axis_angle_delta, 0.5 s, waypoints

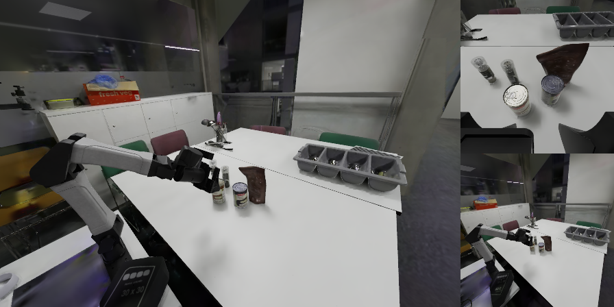R 377 -118 173, 84 6 -53, 6 -100 -2, 74. Camera 27 -586 586, 65 64 -41, 68 -73 -6

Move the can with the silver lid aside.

position: 5.7 -5.7 -7.6; rotation: 0.09 -0.70 0.71 13.4
